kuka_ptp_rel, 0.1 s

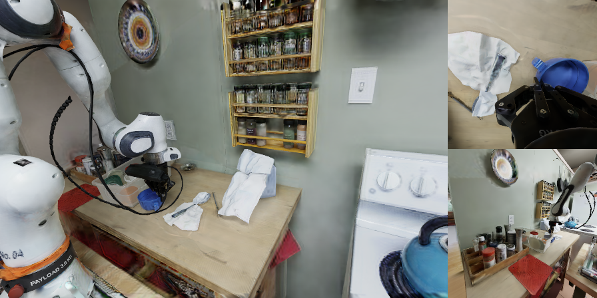R joints 10 5 -3 -156 16 160 -22, 397 48 46, 0 10 -100, -19 98 10, 4. Camera -91 -590 519, 78 51 -35, 52 -85 -8

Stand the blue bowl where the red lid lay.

PTP_REL {A1 -0.03, A2 -0.06, A3 0.06, A4 -0.12, A5 0.14, A6 0.12, A7 -0.07}
GRIP(4.2)
